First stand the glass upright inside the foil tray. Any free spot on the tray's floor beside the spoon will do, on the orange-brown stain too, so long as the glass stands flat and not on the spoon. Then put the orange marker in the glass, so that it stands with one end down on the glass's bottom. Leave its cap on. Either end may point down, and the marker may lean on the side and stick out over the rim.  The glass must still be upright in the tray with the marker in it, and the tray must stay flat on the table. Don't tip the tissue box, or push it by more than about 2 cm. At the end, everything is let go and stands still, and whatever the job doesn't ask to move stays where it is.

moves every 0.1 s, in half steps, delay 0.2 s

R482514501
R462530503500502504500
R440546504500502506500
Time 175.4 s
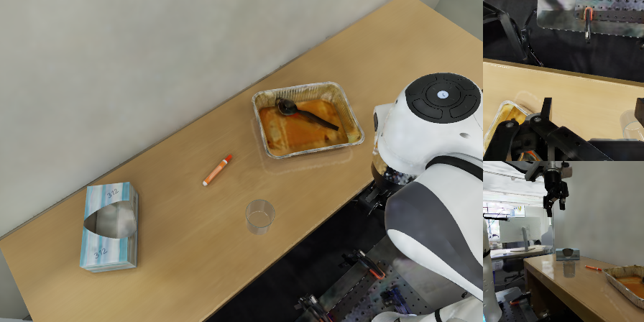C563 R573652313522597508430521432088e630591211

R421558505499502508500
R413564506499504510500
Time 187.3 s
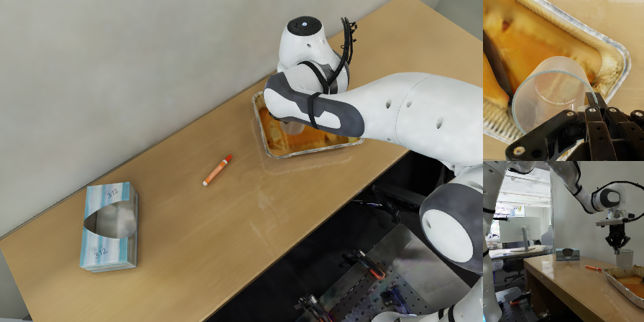C563 R536701390504600502424504435004e585595287

R500496498
R500494496
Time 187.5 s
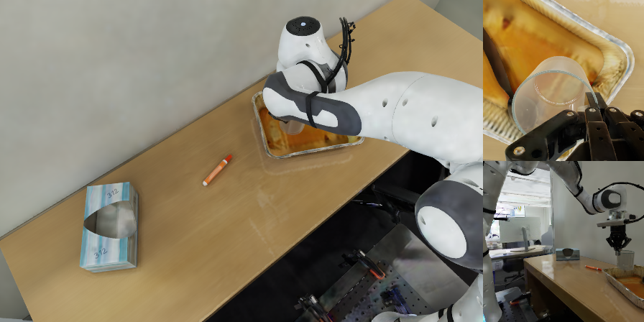C563 R535702390504600502424504435004e584595288

R500496496
R502496496
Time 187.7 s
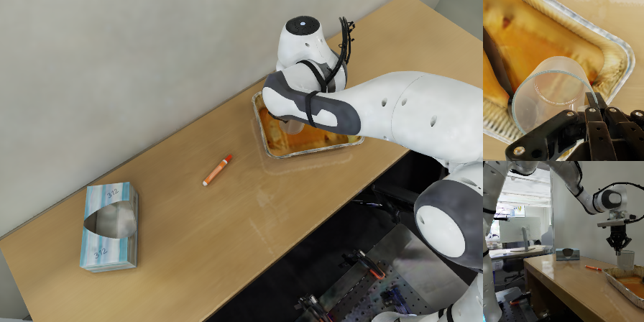C563 R535702391504600502424504435004e584595288

R502498494
R502498494
R502498494
R502498494
R502498496
R502516496
R502536498
R504560500
R502576506
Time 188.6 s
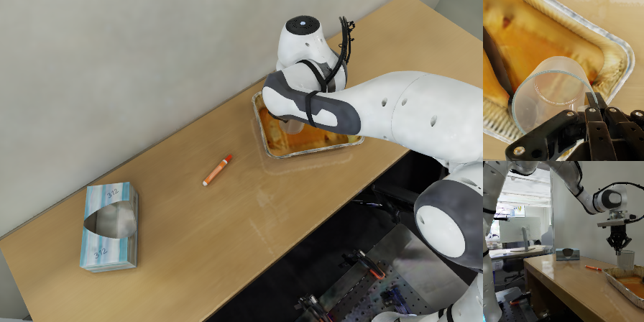C563 R536702390504600502424504435004e584595288

R499568512
R499568516
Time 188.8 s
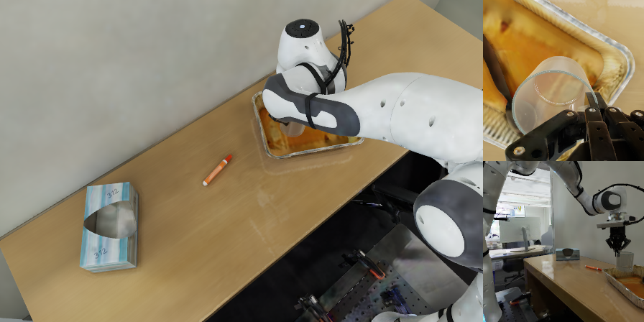C563 R536706389505600501424504435004e584596289

R497560518
R497556518506500502495
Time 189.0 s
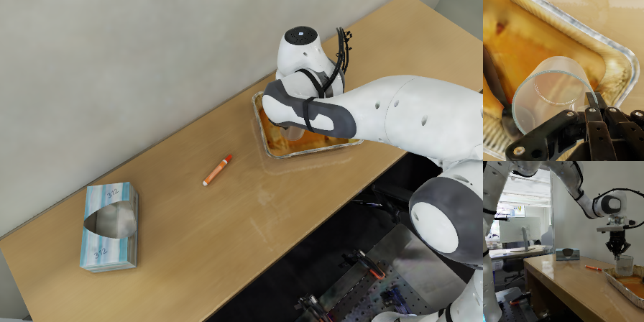C563 R536710389505600500424504435004e583597290

R497550518506500502495
R497544516
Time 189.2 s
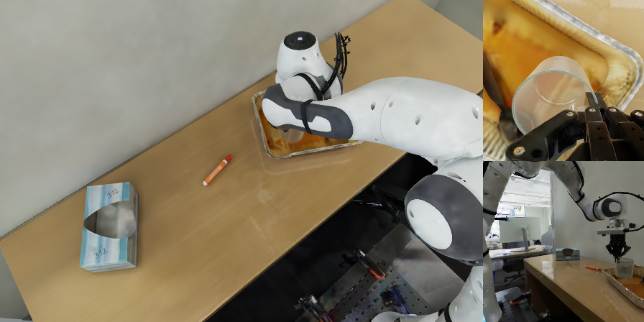C563 R536714389505600500424504435004e583598291

R497540516
R497536514
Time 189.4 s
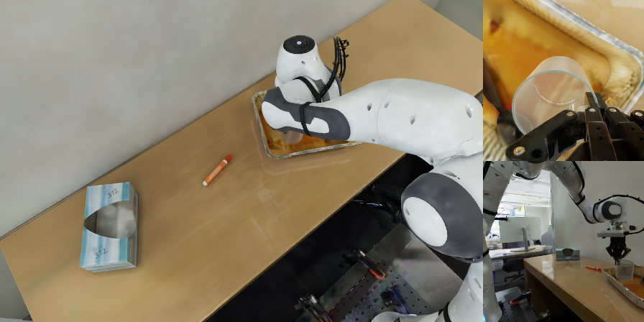C563 R536716390505600500424504435004e582599292

R497534514
R497534514
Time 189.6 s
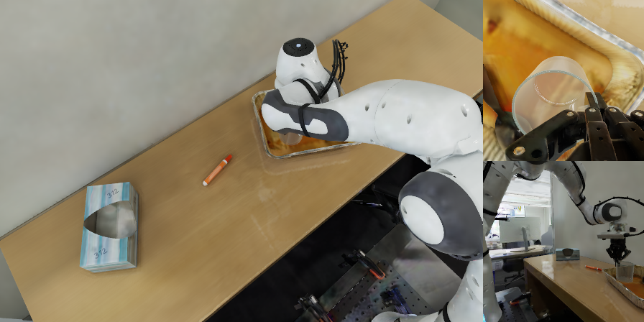C563 R536718390505600500424504435004e582600293

R497534514
R497528514
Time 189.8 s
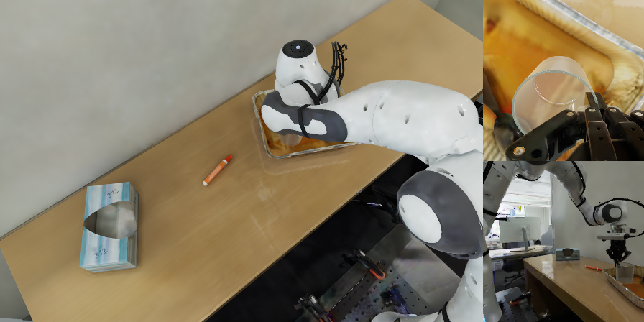C563 R536719390505600501424504435004e582600294

R497524514
R497518512
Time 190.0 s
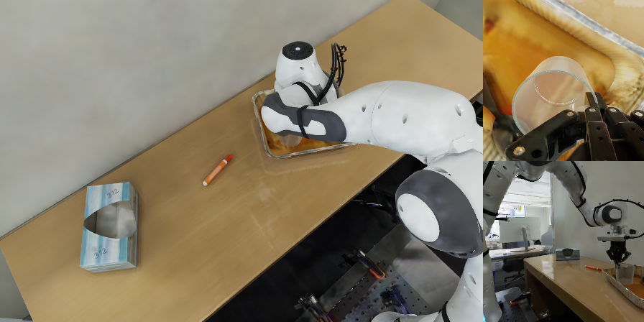C563 R536720390505600500424504435004e581601294

R497516512
R497516512
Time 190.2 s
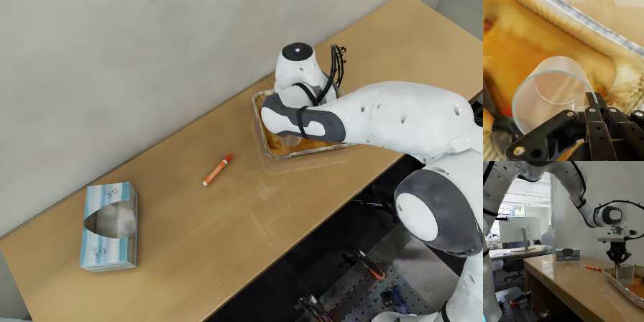C563 R537721390505600500424504435004e581601294

R497516512
R499514510504500502529
